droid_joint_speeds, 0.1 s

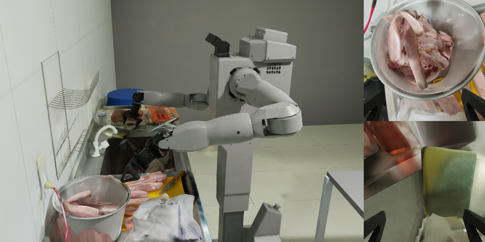R joints -10 -46 -3 77 36 -13 76, 583 -604 80, 31 4 -95, 86 -44 26, 89. L joints 51 92 -62 -103 83 33 7, 588 520 299, 68 -21 -70, -30 -95 -1, 88. Torso joints -135. Base. Camera 546 1724 950, -13 -93 -34, -99 14 0

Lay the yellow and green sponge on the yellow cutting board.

[0.00, 0.00, 0.00, 0.00, 0.00, 0.00, 0.00, 0.00, 0.00, 0.00, 0.00, 0.00, 0.00, 0.00, 0.00, 0.00, 0.000, 0.049, 0.003, 0.00]
